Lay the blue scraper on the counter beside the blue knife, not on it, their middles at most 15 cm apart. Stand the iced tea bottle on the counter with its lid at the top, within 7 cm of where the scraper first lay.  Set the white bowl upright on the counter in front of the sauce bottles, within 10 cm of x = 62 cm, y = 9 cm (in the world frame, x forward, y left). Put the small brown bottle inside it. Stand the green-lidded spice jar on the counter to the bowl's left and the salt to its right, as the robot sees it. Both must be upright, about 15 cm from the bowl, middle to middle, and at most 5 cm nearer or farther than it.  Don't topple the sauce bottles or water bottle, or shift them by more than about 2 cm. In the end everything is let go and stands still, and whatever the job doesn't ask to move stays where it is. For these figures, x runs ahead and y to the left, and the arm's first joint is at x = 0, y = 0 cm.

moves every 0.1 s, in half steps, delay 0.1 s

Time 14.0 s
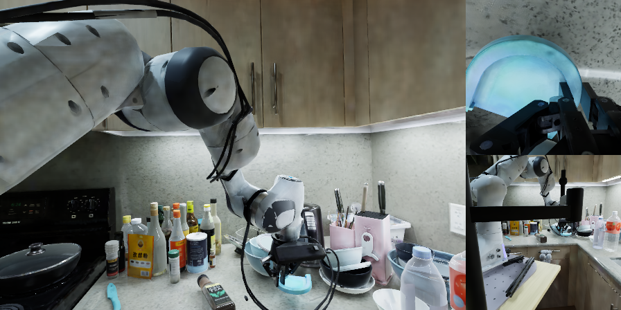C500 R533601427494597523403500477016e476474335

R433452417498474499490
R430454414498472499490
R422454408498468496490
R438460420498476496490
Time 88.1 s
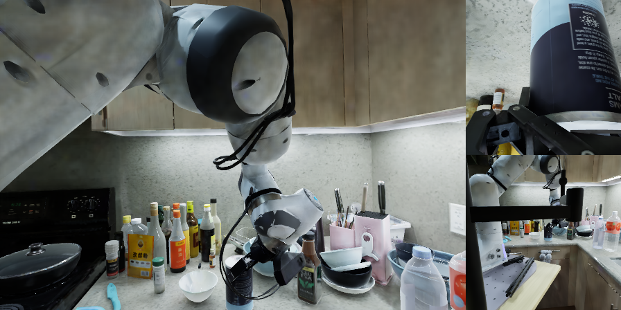C500 R501591425447573543437500423084e490471315

R505510504
R505510504
R502514497
R504514495
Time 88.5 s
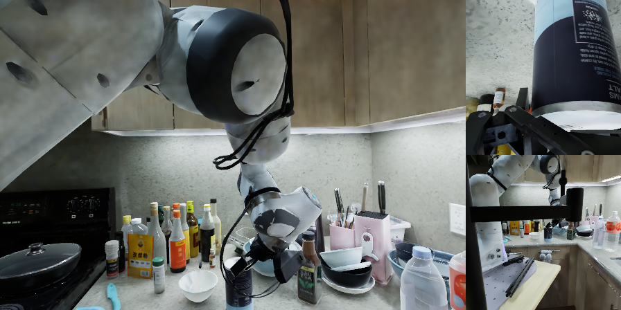C500 R502591426448574543438501422088e490471316

R502512497
R501510498
R500508500
R500504500
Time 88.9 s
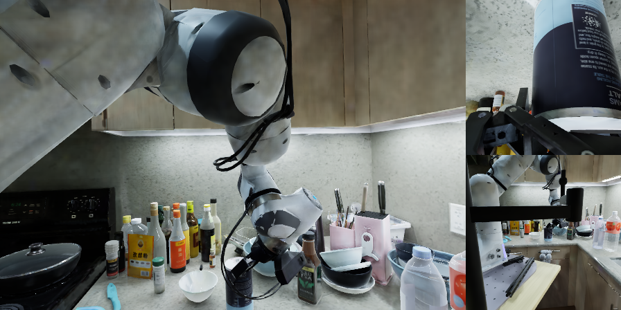C500 R502592426448574542438501422088e490472316

R497502500
hold
hold
hold
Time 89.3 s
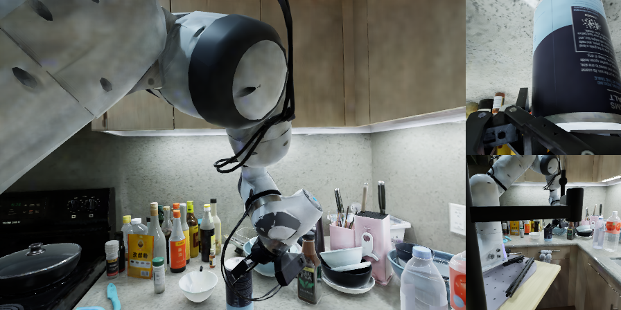C500 R502593426448574542438500422088e490472316

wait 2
R503496492
R508496483
R514496476
R523496467
R534488458
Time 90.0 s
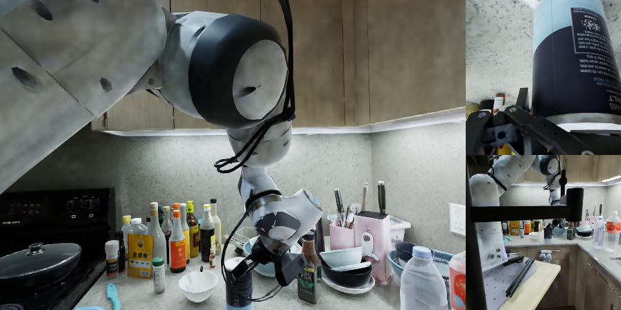C500 R503593426448574542437500422088e491472316

R541482451
R553456440
R559430432
R560394450500502500500
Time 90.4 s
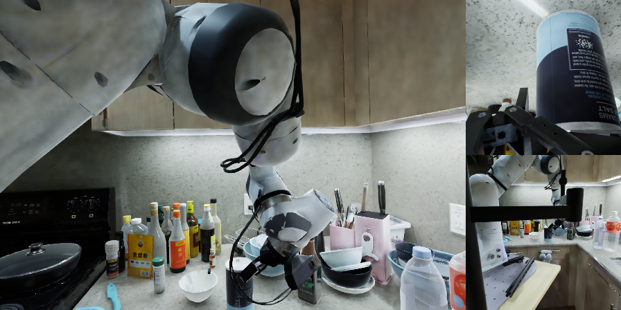C500 R510592421450575543435500424088e491471313

R556368468498508499500
R529362508496516499500
R505362542493524499500
R470402563494522501469
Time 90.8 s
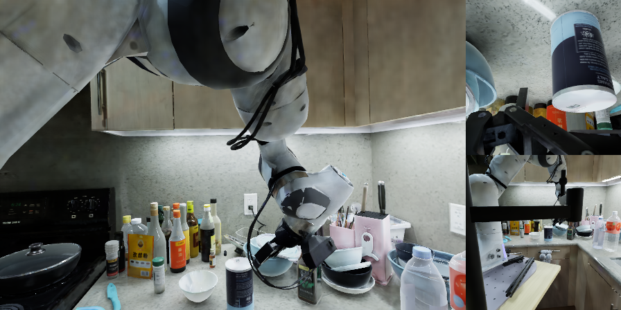C500 R520576419454576545430501428088e489464309

R449444574494520501469
R441480578497518500472
R455498554499514502481
R459510549499512502491
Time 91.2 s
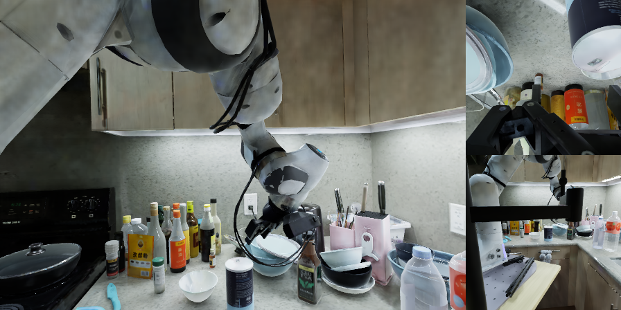C500 R514567431460578547424500435062e483460313

R460520547499514502500
R454528558499514502500
R461524546500512503500
R459526549500510503500
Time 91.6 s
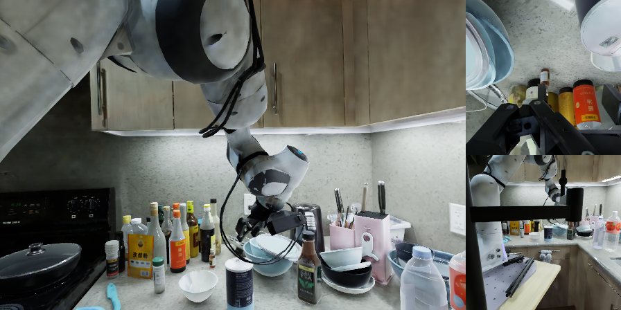C500 R508569440463579548421500439057e480461318

R461528553500512503500
R457530563499512502500
R466524552500510503500
R464528558500510503500
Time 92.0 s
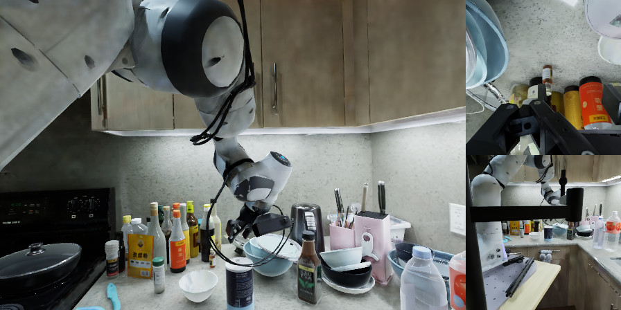C500 R502572446465580549418500442057e479463323

R467530561499512502500
R464536568499512502500
R472530554499510502500
R470534558500510500500
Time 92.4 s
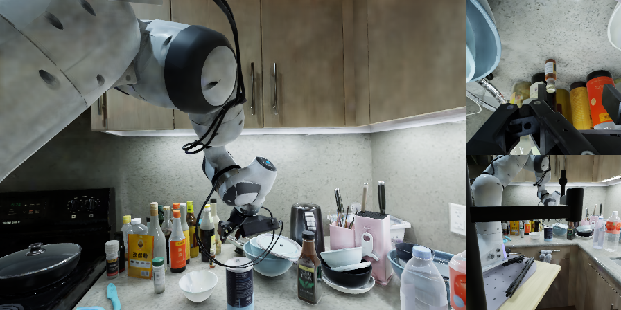C500 R494576456468580550415499447057e476467330

R471538559498512499500
R467544568497514498500
R475536554498510499500
R475542557498512499500
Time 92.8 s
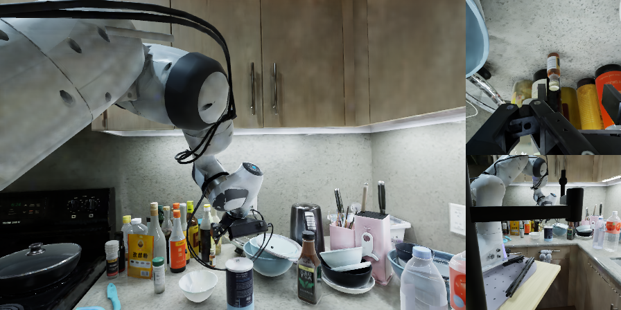C500 R488580465471581551412500452057e473472336

R482542555497514500500
R486544553496514499500
R486542550497514498500
R492534539498510499500
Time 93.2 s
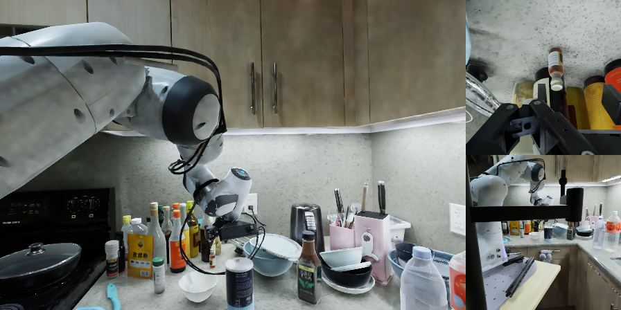C500 R483585473475582552410499457057e469477342

R495530532498510499500
R500528526498508499500
R504526521498508499500
R502524520498506499500
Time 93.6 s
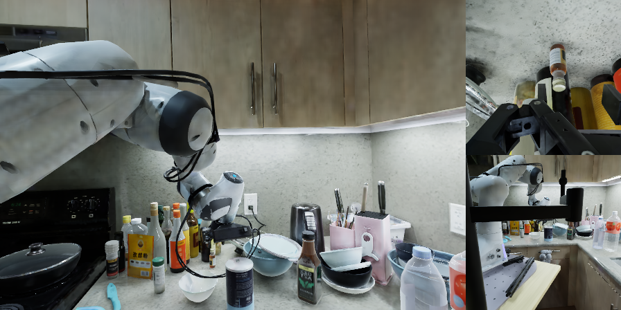C500 R480589477478582552408500461057e465481346

R504522518498506499500
R504522518498506499500
R503522515498506499500
R504522514
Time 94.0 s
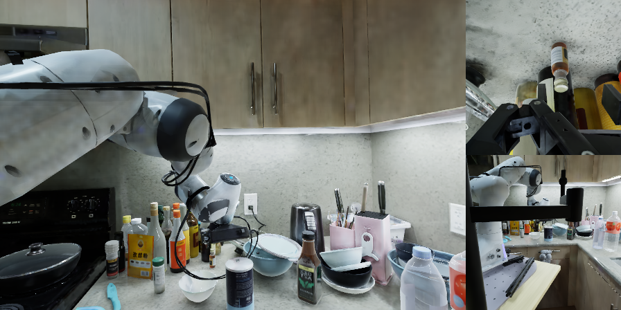C500 R479590480479583552407500463057e463483348

R505518509
R509514505
R512512502
R511512499
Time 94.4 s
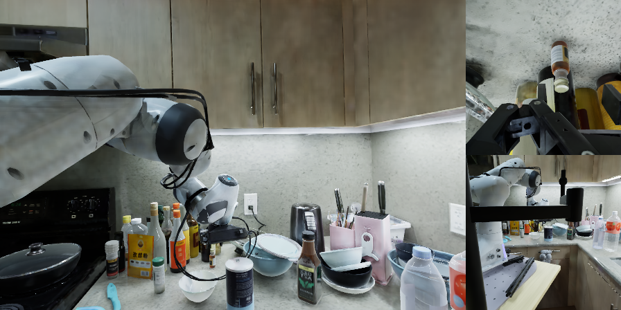C500 R478591481480583552407500464057e462485350

R511512499
R508512499
R508510499
R504508501
